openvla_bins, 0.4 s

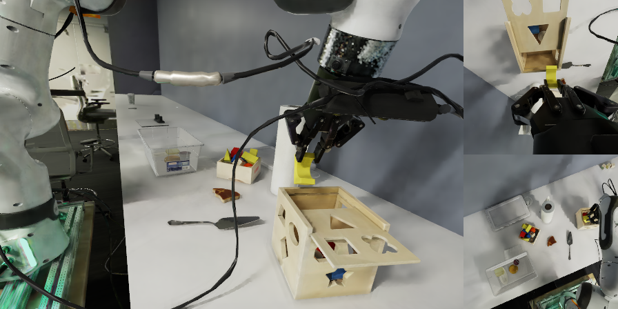R 147 1 443, -11 74 67, -99 -6 -10, 30. Camera 350, 5 -95 -31

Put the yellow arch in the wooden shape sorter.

136 131 123 133 125 126 1
